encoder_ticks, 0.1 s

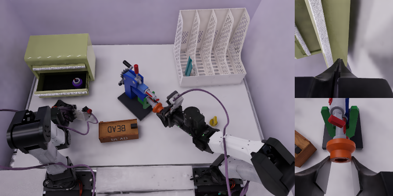R joints 40 66 17 33 -1 0, 259 -81 114, 72 64 -28, 66 -75 -1, 37. L joints 11 98 9 70 8 93, 349 385 57, 94 4 -33, -33 -2 -94, 0. Camera -165 16 952, 51 -4 -86, -4 -100 2
2500,2795,2238,2421,2031,2051,37,2175,3168,2155,2841,2137,3104,0

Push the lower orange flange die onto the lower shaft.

2500,2800,2242,2428,2033,2050,0,2175,3168,2155,2841,2137,3104,0
